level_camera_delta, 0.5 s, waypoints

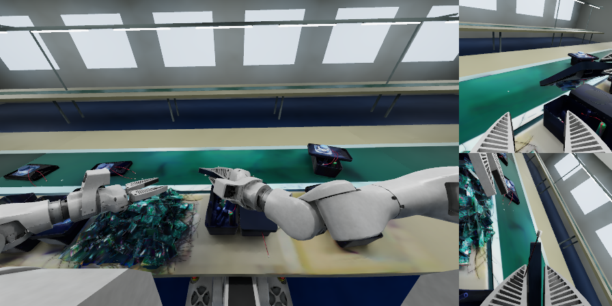R -67 368 396, -62 32 72, 25 -79 56, 20. L -285 411 390, 65 34 67, 75 -14 -65, 72. Base. Camera 654, -1 56 83, 100 2 0

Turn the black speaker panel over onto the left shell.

R511545448534484491480 L498500498500501501502 B500500500
